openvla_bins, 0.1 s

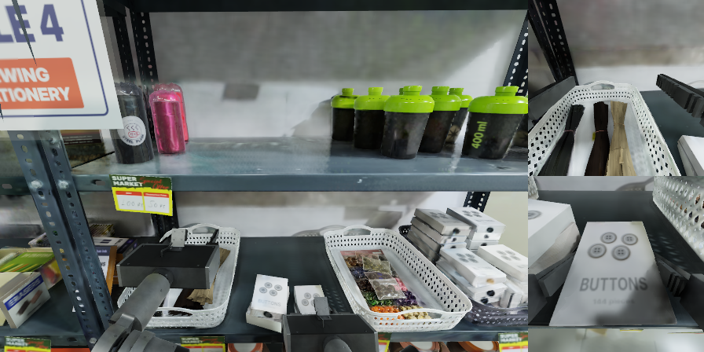R 119 326 569, -1 16 99, 100 -1 1, 72. L -165 140 561, 4 -19 98, 100 1 -4, 92. Base. Camera 516, -1 -94 -33

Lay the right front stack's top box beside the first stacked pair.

128 129 128 127 128 128 255 128 128 128 128 128 128 255 128 128 128
